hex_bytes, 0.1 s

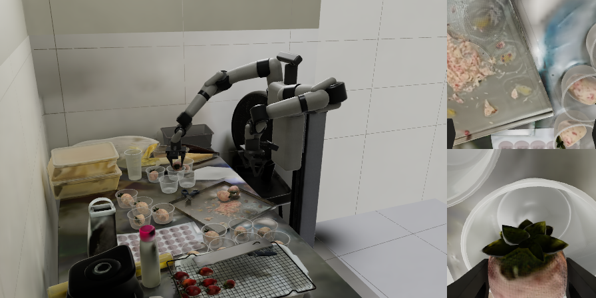R -241 784 1907, 1 100 1, -100 1 0, 47. L 112 625 1471, -1 100 0, 35 0 -94, 89. Camera 858, 0 34 94, 100 0 0

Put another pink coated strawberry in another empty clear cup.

8007F082780080080080E80080080080080080001F
